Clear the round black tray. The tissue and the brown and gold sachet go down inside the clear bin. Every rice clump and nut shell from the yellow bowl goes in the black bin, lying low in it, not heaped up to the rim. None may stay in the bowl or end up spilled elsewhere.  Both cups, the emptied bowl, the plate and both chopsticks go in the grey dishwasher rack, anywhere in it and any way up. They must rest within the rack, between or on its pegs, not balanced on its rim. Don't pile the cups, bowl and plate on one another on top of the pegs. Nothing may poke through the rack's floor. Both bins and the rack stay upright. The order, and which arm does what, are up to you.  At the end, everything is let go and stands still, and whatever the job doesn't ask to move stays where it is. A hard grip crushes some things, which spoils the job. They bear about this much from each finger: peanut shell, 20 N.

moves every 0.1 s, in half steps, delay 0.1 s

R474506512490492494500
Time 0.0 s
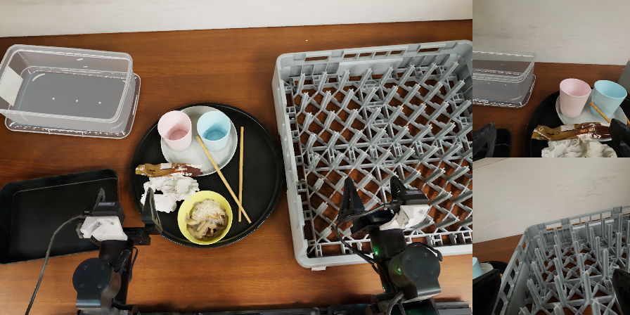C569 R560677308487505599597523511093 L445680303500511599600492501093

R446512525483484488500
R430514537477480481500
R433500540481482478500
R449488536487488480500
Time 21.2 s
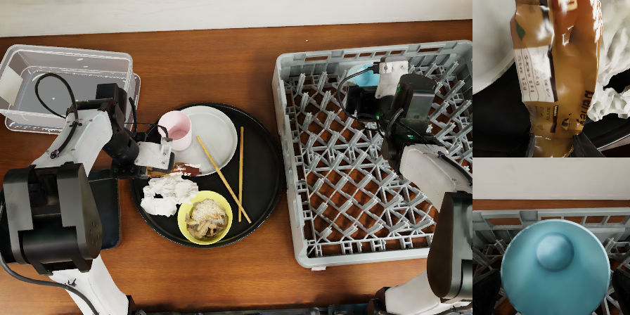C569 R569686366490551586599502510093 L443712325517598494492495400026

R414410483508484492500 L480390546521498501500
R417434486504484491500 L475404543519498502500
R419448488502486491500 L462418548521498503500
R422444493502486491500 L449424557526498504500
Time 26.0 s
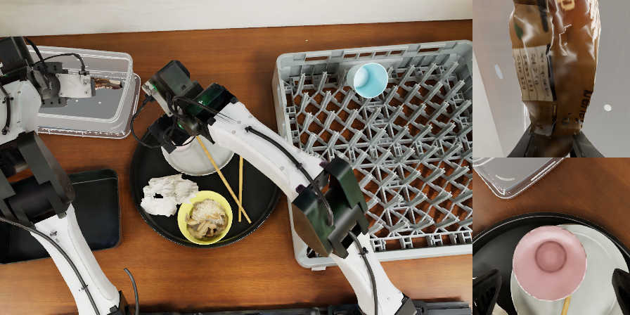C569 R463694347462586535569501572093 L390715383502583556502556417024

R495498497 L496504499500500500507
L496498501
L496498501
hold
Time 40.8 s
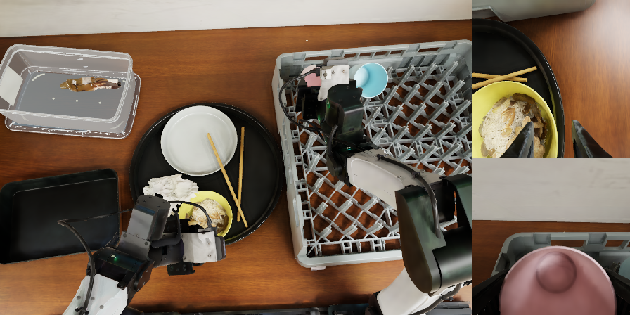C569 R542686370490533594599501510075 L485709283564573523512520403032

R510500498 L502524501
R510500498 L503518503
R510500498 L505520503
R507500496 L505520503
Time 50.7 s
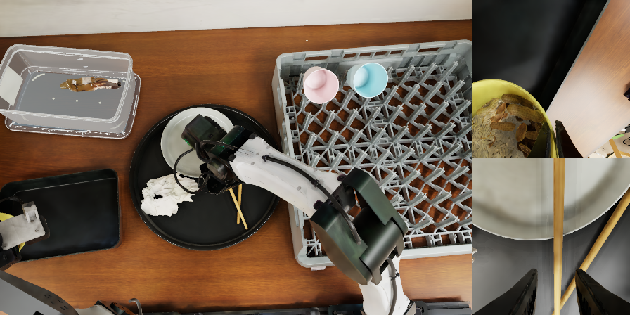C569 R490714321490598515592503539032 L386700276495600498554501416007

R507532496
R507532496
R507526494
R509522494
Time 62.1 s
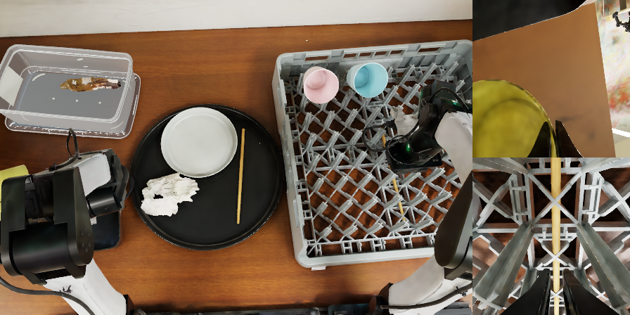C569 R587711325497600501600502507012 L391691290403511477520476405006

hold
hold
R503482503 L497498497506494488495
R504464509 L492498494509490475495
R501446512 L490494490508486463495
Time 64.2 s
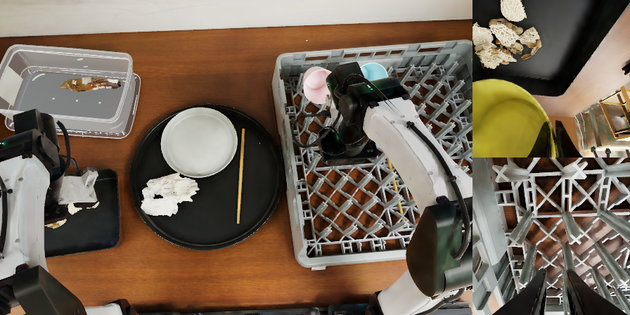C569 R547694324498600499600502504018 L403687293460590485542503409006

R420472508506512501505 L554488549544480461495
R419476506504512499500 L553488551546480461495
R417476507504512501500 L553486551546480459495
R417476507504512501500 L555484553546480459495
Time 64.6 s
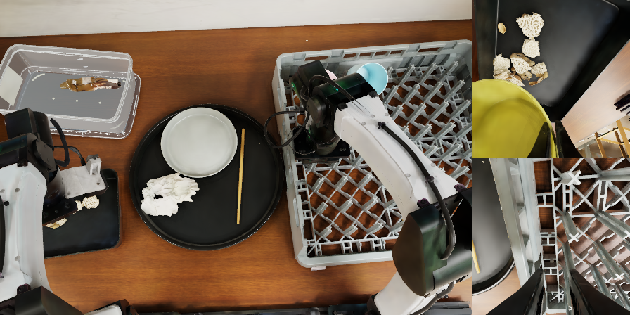C569 R533692323498600500600502502022 L411686298477597500551513415006

R419476506504512501500 L559488550544482459495
R421484504504512501505 L560490548542482458495
R420490502504512501505 L561496541539482456495
R424500499504510501500 L562496539539482454495
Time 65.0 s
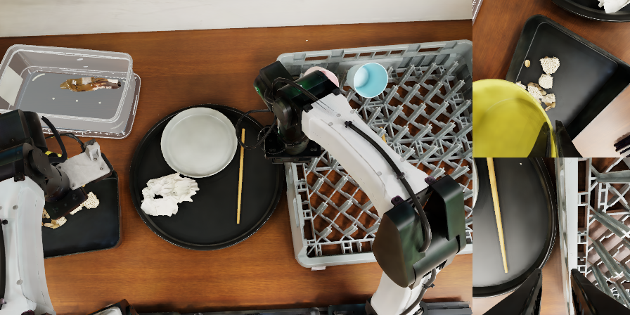C569 R520691323498600500600502499027 L419684304492597521561522424006

R428506500504510501500 L562496539539482454495
R433520503505510503500 L562492539539484454495
R438528506505510503500 L562490537537484455495
R455518510505508503500 L547494526524490464495
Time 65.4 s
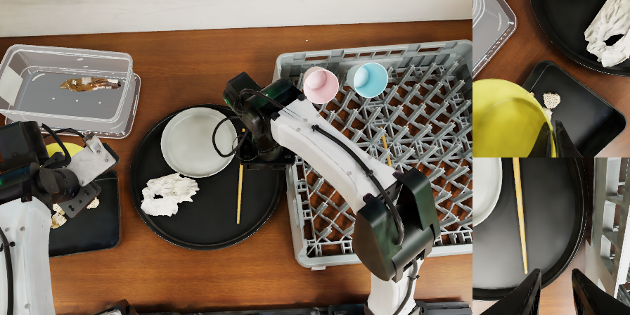C569 R509696321499600499600501496027 L427683309506591541571525435006

R463518509505506503500 L547492524523490466495
R464516514507504504500 L543494527523492468495
R464518512507504503500 L543492525523492468495
R471520509 L542492521518496471495
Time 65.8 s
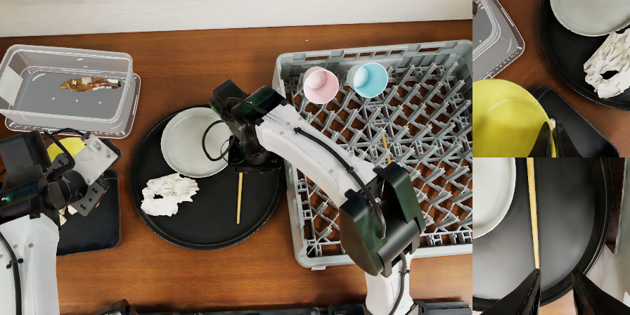C569 R505701321499600499600501494027 L431683312513584553578524443006

R474516510 L535494517513498476495
R476508514507502503500 L528494516512498481495
R478504513507502503500 L524494515510498483495
R480504513505500503500 L524494513511500485495
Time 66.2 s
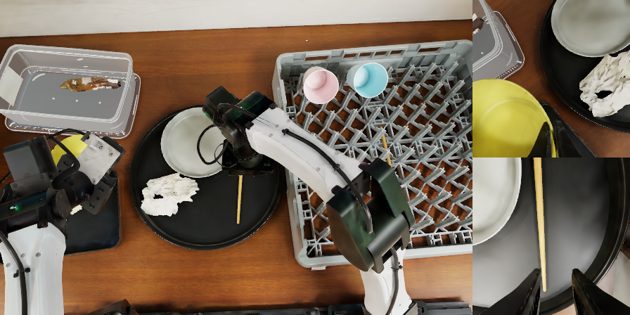C569 R502705322499600499600501493027 L434682314517579559582522447006

R480506513 L521496512509500486495
R478506513 L521496512509502486495
R478500513507500503500 L519496510507502488495
R480492513507500503500 L516496509506504490495
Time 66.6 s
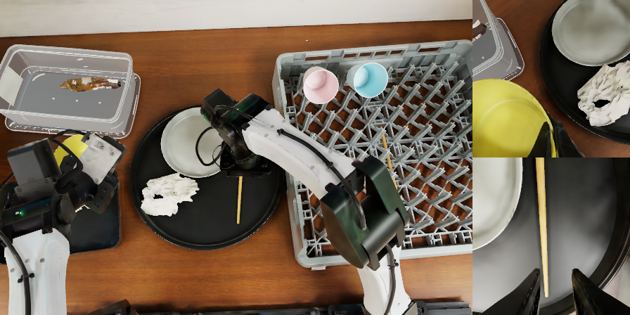C569 R502708322500600498600500493027 L436682315519577562584520449006

R483488514507500504500 L512496507504504493495
R485488516507500504500 L510496510504504493495
R487488513507500503500 L510496508504506493495
R487488513507500503500 L510496508504506493495
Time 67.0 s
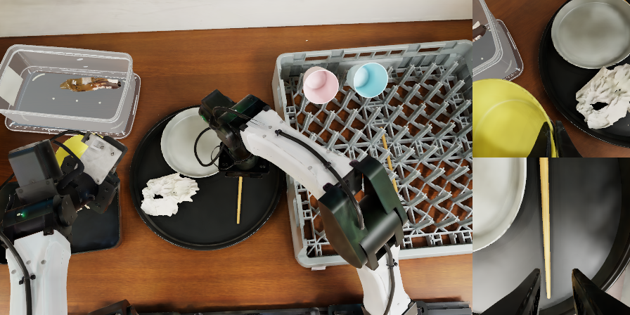C569 R501708322499600499600501493027 L437682315520576562584520450006

R489490513507500503500 L508498506503504495495
R494494508 L503502505
R499498504 L500504502
L500506500
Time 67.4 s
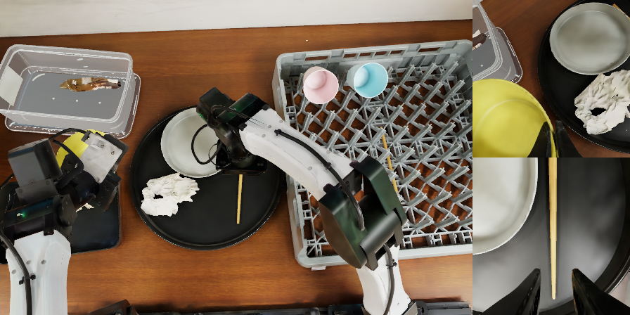C569 R499707323498600501600502493027 L438681316522574564584519449006

R501498504 L498504500
L498504500
hold
hold
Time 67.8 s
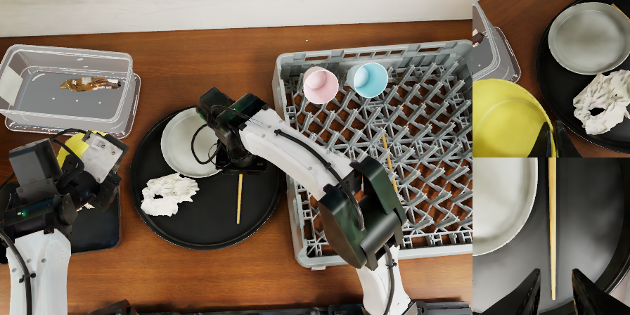C569 R499707323498600501600502493027 L438681316523574563584518448006

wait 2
R501514496
R503530493
R507546488
R516558480492502494500
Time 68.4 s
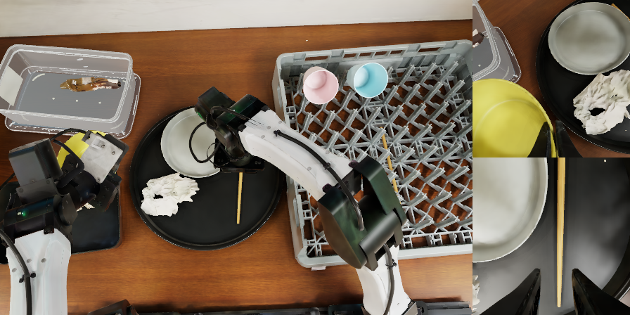C569 R498709325495600505600505494027 L438681316523574563584518448006

R516546482492502494500
R516548482492502494500
R515546484493500496500
R515546484492500494500
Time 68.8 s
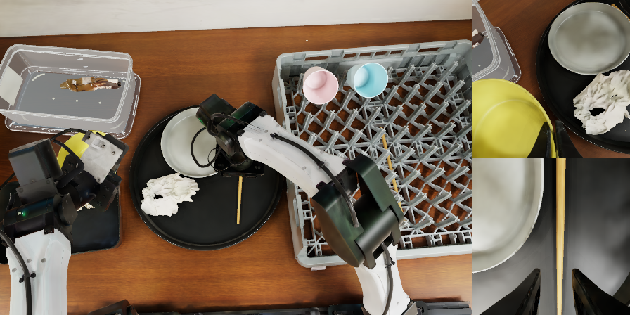C569 R498714325495600505600505493027 L438681316523574563584518448006

R516542482492500494500
R515538484492500494500
R513534487492500494500
R511536487493500496500
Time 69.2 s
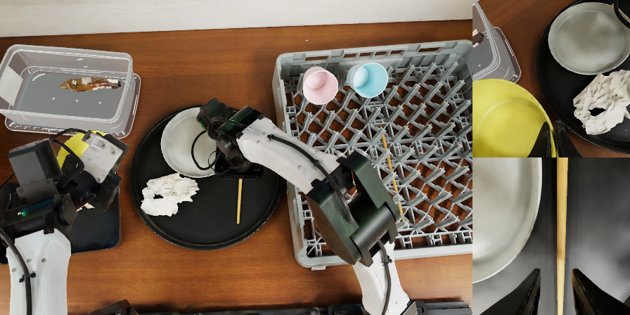C569 R498718325496600504600504493027 L438681316523574563584518448006

R508534490495500495500
R510530490495500495500
R513526487493500496500
R513520487495500495500
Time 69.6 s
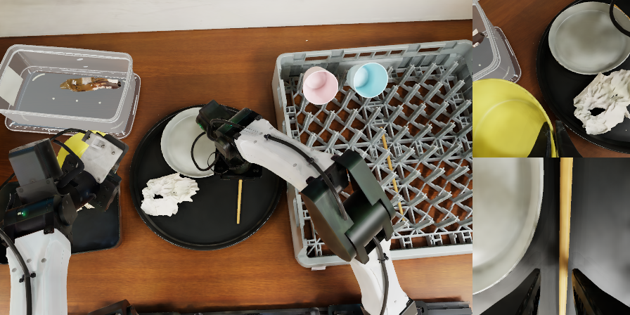C569 R497720325496600504600504493027 L438681316523574563584518448006

R513516487495500495500
R513516487495500495500
R513516487495500495500
R511516487495500497500
R508512490
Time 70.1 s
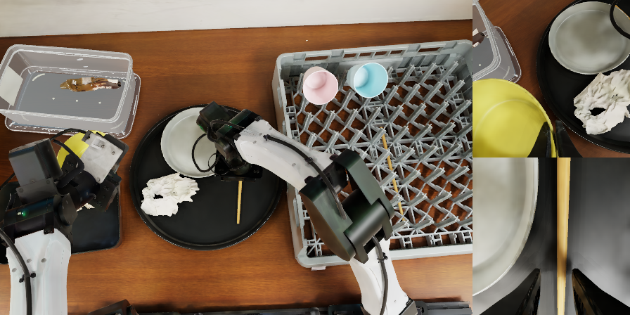C569 R498722324498600502600503493027 L438682316522574563584518449006

R505506495
hold
hold
R500500500498500500473
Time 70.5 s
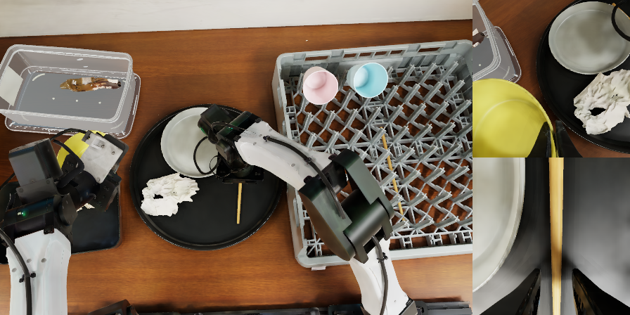C569 R499722323498600502600502493027 L438682316522574563584518449006

R500500500498500500473
R500500500498500500493
R500500500498500500495
R500500500498500500495
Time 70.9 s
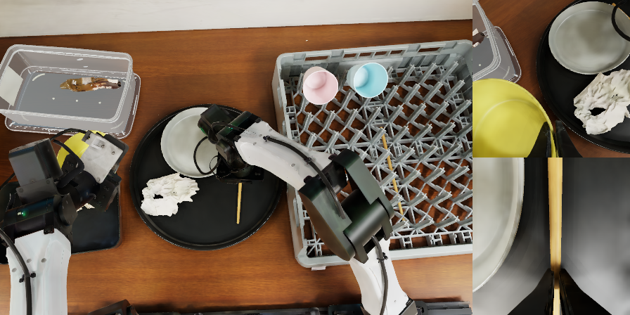C569 R499722323498600502600502493006 L438682316522574563584518449006

R498500499498500500495
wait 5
R495474505 L530500495500510500495
R492448510 L561500490500518500495
R491446512 L557498491500516500495
R490432517507500504495 L561490488502516500495
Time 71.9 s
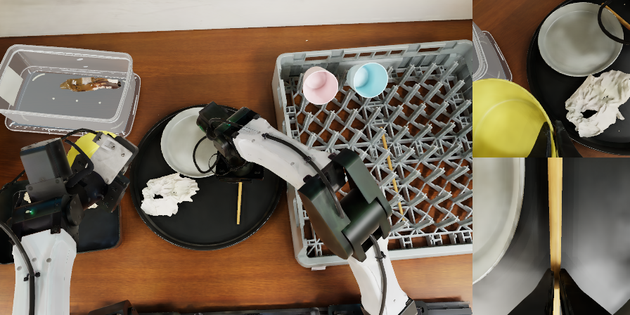C569 R498718324499600499600501493006 L445683315528575560579518441006

R498420509507500503495 L567488487502516500495
R498416509507500504495 L569490486502516500495
R514408515512498507495 L566490485502514500495
R534400515512498507495 L567490487502514500495
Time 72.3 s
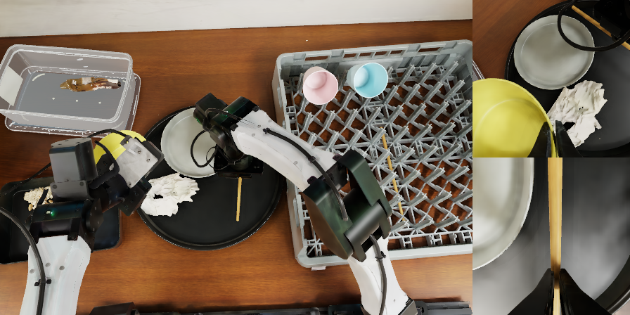C569 R499713323502600496600498493006 L456682313534575557572518433006

R549392515512496509495 L567488489502516500495
R560390519515496511495 L565486489502514500495
R567398515514494509495 L565484489502514500495
R573408506510492506495 L566482491504514499495
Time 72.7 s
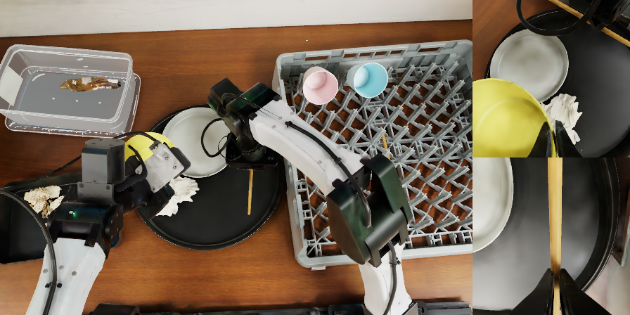C569 R507701325499600499600501492006 L468682310541575551563517424006

R557430499507492503495 L545482498504508499495
R559434499509492502495 L545480500504508499495
R565432497509492502495 L553478500504510499495
R578422499509494504495 L567474499504514499495
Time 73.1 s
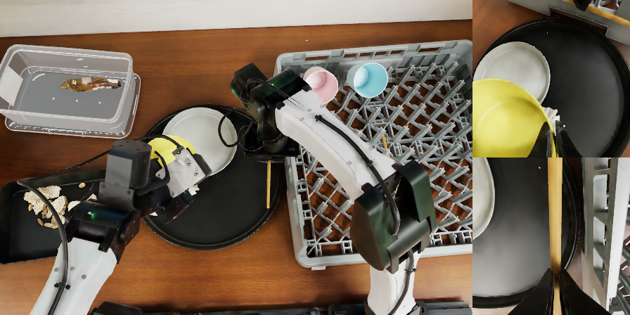C569 R517694325500600497600500494006 L478683308545576547556517419006

R562432500511494504495 L548470505506510499495
R563438498509492504495 L549466509508508498495
R570444494507490503495 L557464507507510496495
R585440493507492503495 L569462505507514496495
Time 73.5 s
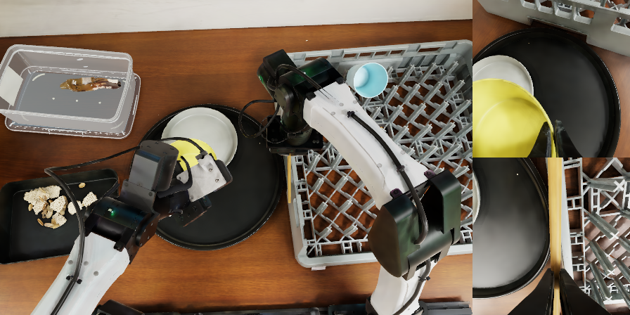C569 R527687326499600498600501495006 L487683306549577542549516414006

R569446494509492502495 L551464507507510496495
R568450491511490502495 L553464506507510496495
R575458485508490500495 L559466505507512496495
R591458483508490500495 L571464504507516496495
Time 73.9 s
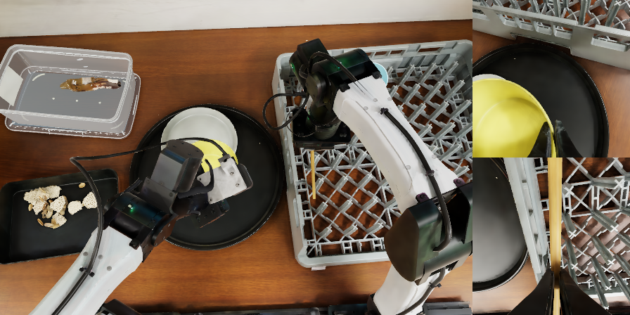C569 R538683327498600498600502495006 L496682304552577538541516410006

R573460485508492500495 L555466506507510496495
R573466485508490500495 L557466507507510496495
R579476486508488500495 L563468504507512496495
R591478485506490499495 L575468503507516494495
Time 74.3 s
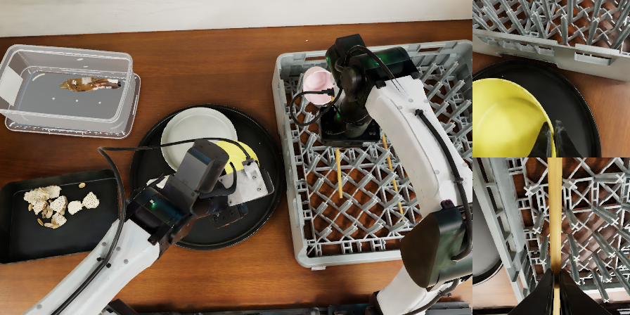C569 R550681326498600498600502496006 L505681303555577533533516407006

R569478486508490498495 L555470506507510494495
R565480487508488500495 L557470505507512494495
R575486485508488498495 L564470502507514494495
R589488486508490498495 L578472499507518494495
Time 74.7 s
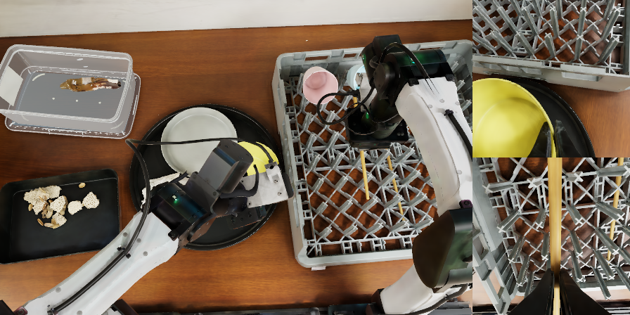C569 R562681325497600497600503497006 L514682301558576528525517405006

R565486489510490498495 L558474501505512495495
R562488494512488497495 L558474503505512495495
R569492494512488497495 L566472501507516494495
R585496493512488497495 L580474498507520494495
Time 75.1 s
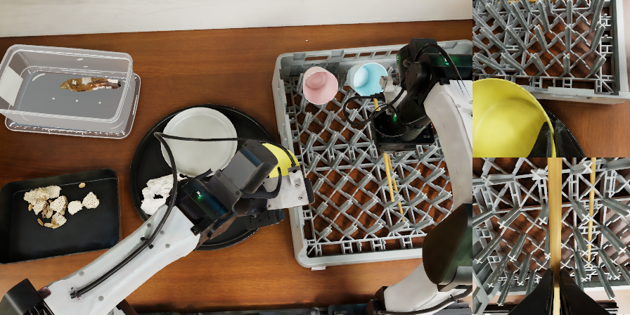C569 R574683325497600497600503499006 L523682300560577523517516403006

R564492491510490498495 L562476500507516494495
R560496492507488496495 L562476500507516494495
R567504495507488496495 L569476496506520492495
R581512496507490496495 L585476493504524493495
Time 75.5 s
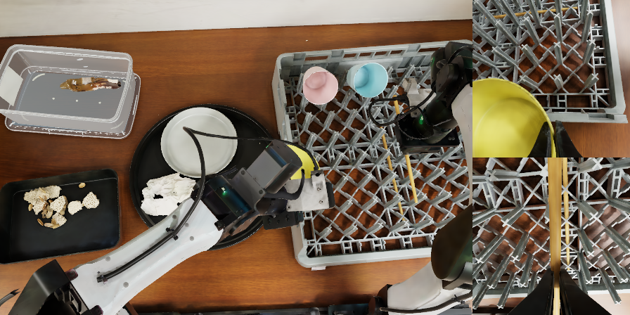C569 R585684325497600500600503501006 L532683299561577519510517402006

R560512492503490497495 L565478495504518493495
R557520491499488496495 L564478493504518493495
R564526493499488496495 L568478493504520493495
R581532494501490496495 L584478491504524493495
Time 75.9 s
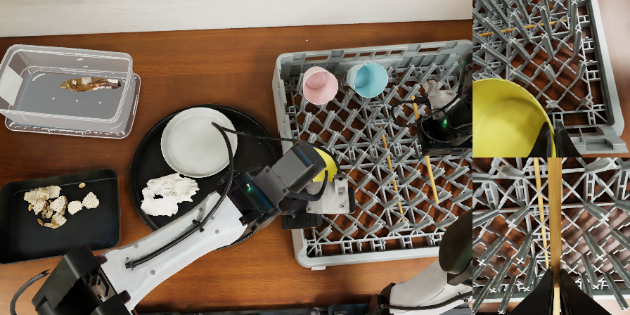C569 R596688325497600501600503503006 L541684298563576514501517401006

R560522492501492498495 L564480491504520493495
R556524493501490498495 L559484490503520493495
R561530496501490496495 L564486491503522493495
R573540496501490496495 L575488489503524493495
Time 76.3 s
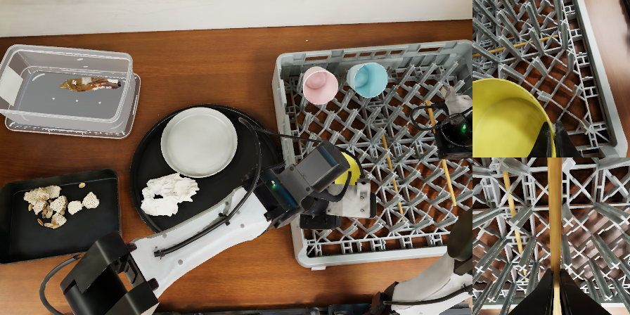C569 R606693326497600501600503504006 L550685297565576509493517402006

R554550494499492496495 L566498485503522495495
R527550494501492496495 L553498488503518495495
R508548492500492498495 L541496493503514495495
R502542489 L538490497504512493495
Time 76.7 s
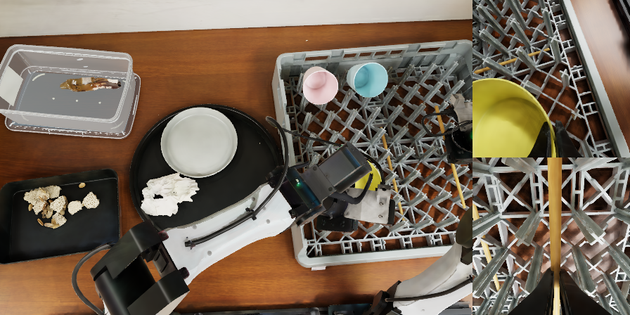C569 R613702326497600502600503506006 L557689295564577503485516402006

R504534491 L536486498504512493495
R504526489 L532484497504510493495
R506520492 L529484500503508493495
R507516494 L527486500502508491495
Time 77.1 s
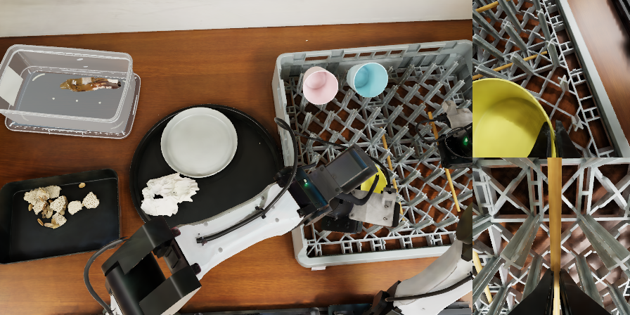C569 R613707326497600501600503507006 L559691294564577501482517403006

R507516496 L525488502502506491495
R507516496 L523492501503506493495
R507516494 L521496501501506496495
R507514494 L518496500501506496495
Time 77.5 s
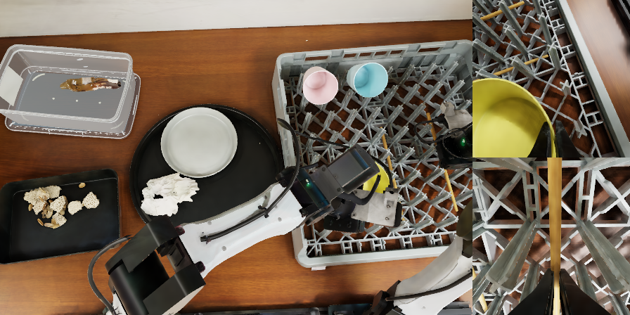C569 R613710327497600501600503507006 L561691295565576502482518403006

R506508492 L518496500501504496495
R506502492 L516496498
R506500490 L514496497
R506500490 L512494497
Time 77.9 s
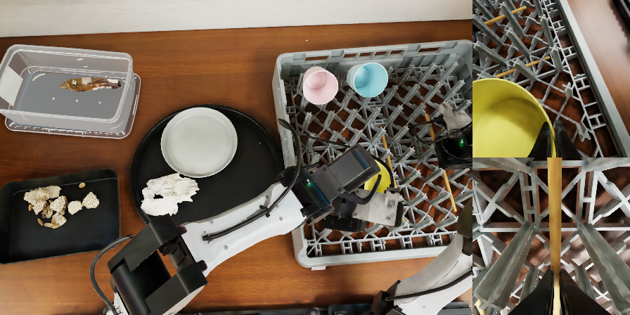C569 R613711327497600501600503507006 L561691295566575502482518403006

R506500490 L512496497
R506498492 L512494497
R505496495 L509494496
R503494497 L505494497
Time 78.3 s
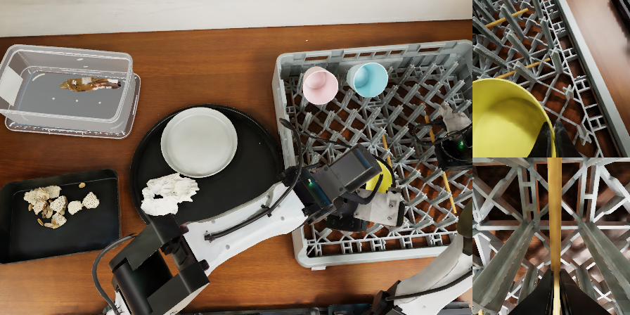C569 R613712326496600500600504508006 L562691295566575501481519404006

R502492500 L504496499
R502490500 L502496500
R502490501 L500496500
R502490501
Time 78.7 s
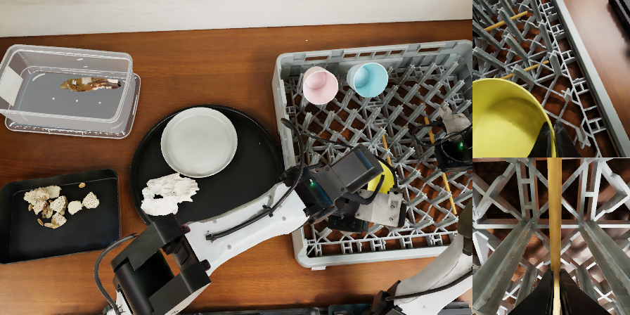C569 R613712326497600500600503508006 L563691295567574501481518404006

R502488501
R500490502
R500492502
hold
hold
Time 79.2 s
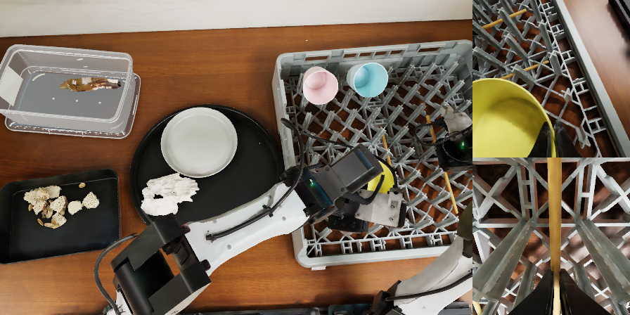C569 R614711326497600501600502508006 L563691295567574501481518404006

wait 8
R500500500500502500514 L500496502500500500523
R500500500500502500508 L500498502500500500523
L500498502500500500515
hold
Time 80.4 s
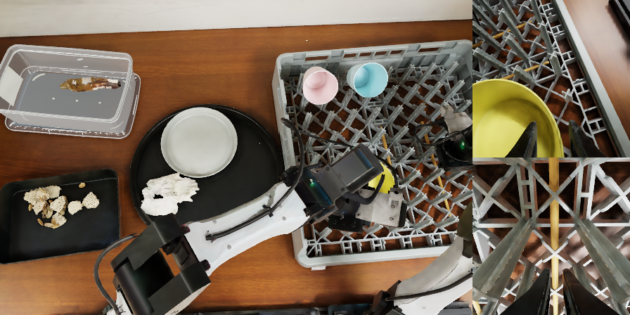C569 R614711326498600501600502508012 L563691295567574501481518404028

hold
hold
R501472506 L499480502
R504442509 L497458505
R495418515 L487446507
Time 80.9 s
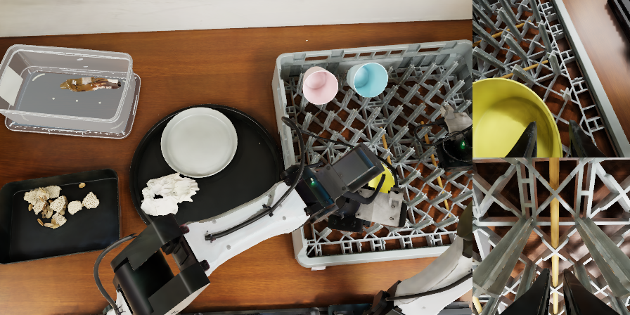C569 R613708325497600498600504508013 L562689294565576500480517403028

R487408524508502498500 L476442510
R476412520506502499500 L467444508501498498500
R452432523507504503500 L456444514503496497500
R428454525507504504500 L448448516503496497500
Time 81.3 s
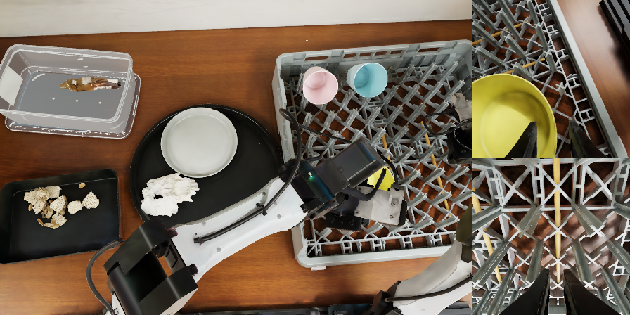C569 R611696326497600499600503506013 L559684294564577499479515403028

R412466520506506509500 L442458513502496500500
R430476516506508509500 L451474509
R427484511502510510500 L444498507499496504509
R419490506501510512500 L431518506496496509509
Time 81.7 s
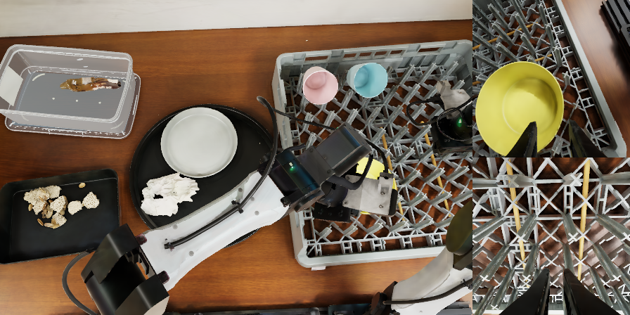C569 R601691329496600503600504504013 L553676296565576501481518403032

R400492504499508515500 L418526509494494512505
R423494503499508513500 L438518508497494507500
R425492503499510513500 L440514506499496506510
R418494502499510513500 L435516505498496509510
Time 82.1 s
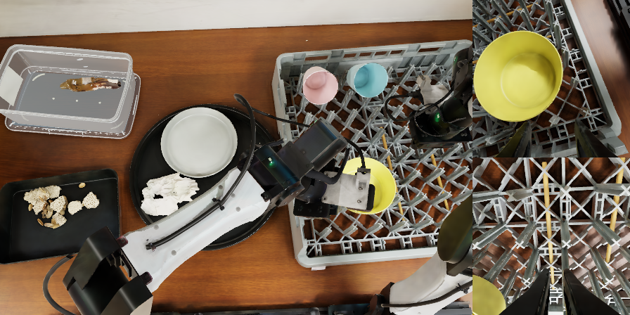C569 R589689331492600503600508502013 L543679298562578502483515403042

R402492504499510515500 L422518510496494509505
R422494501499508513500 L440516508497496507500
R425494503499510513506 L442516505497496507510
R418496502497510513506 L437518502496496509510
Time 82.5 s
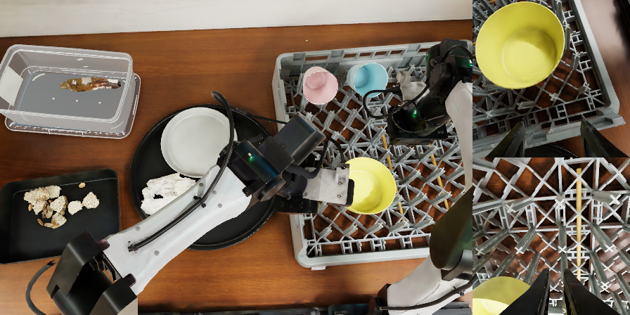C569 R578688332488599505599512499016 L535680300559581502485514402052

R402494504497510515500 L421520506494494512505
R424494501499508513500 L439516504497496507500
R427492503499510513500 L441516503497496507510
R421490504499510513500 L436520500496496507510
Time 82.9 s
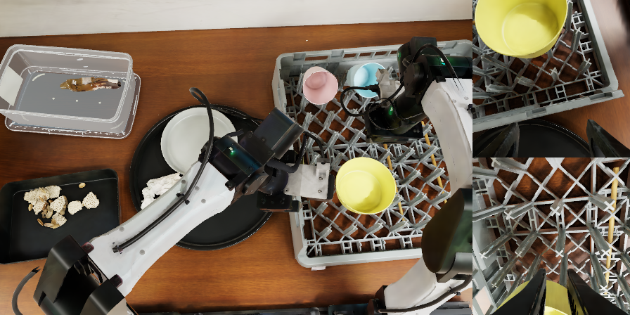C569 R566688333484599504599516496018 L526681302556583503488512401061

R405488507499510513500 L425524505494496510500
R426490509501508512500 L441520501496496507500
R427486515503510512505 L442520499497498507507
R420484518503510512505 L436522498496498507507
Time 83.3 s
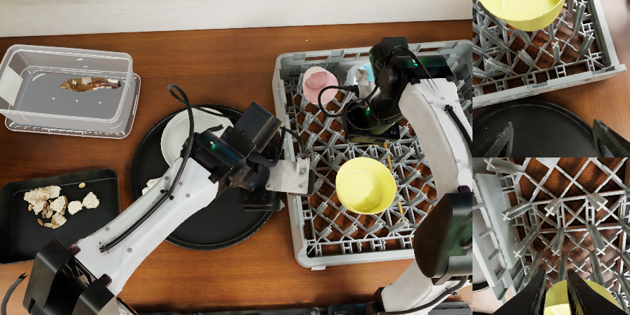C569 R555687332481598503598520493021 L518682304553585503490510401069

R403482522503510514500 L424524501496496509500
R422488520503508512500 L442522499497496507500
R424494519501510512500 L444524497497498507506
R420498518499510513500 L438528498496498509506
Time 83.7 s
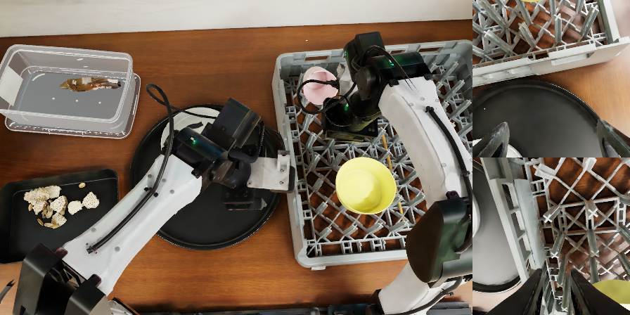C569 R543684333477597506597523490023 L509684306550587504492509401075

R402498521499508513500 L424532501494496512500
R424504518496506511500 L444526497496496507500
R425514515496508511500 L444528497496498507500
R419518515496510511500 L437530496496496509500
